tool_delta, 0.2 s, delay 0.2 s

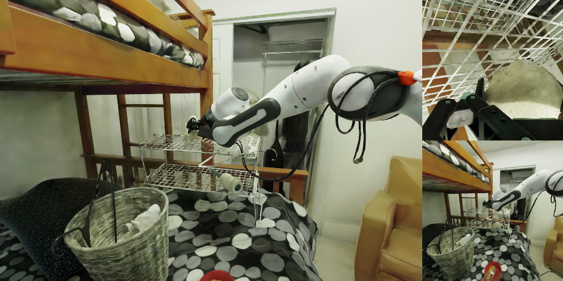R -71 180 952, -50 55 67, -86 -38 -34, 76. Camera 590, 0 22 98, 100 0 0

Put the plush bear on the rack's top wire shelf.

R500500500500500500513
